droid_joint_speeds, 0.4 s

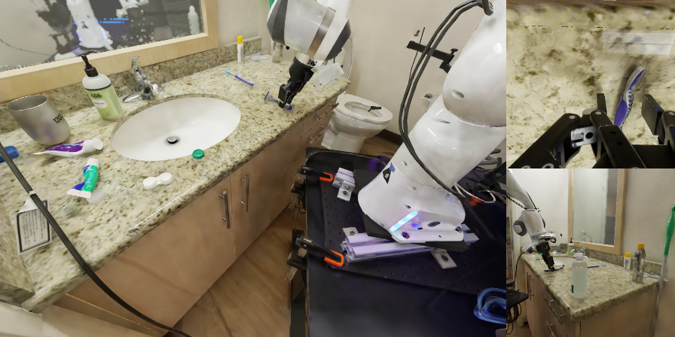R joints -41 5 -2 -155 55 177 -67, 285 -354 18, 25 -19 -95, 54 84 -3, 40. Camera 301 341 369, 9 -69 -71, -99 -17 4

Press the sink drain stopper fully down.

[0.06, -0.28, -0.04, -0.10, -0.81, -0.09, 0.82, 0.54]
